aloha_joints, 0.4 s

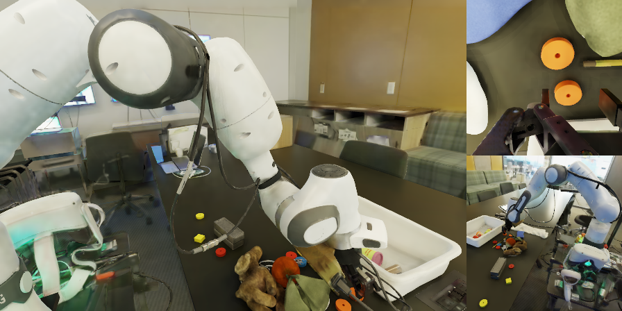R joints -13 56 2 -97 -5 169 -1, 702 -129 44, 26 -3 -97, 12 99 1, 54. Camera 262 -432 552, 39 87 -30, 91 -42 -6
[-0.233, 0.973, 0.039, -1.690, -0.081, 2.944, -0.023, 0.64]

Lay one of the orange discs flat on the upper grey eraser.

[-0.212, 1.017, 0.022, -1.626, -0.078, 2.943, 0.001, 0.64]
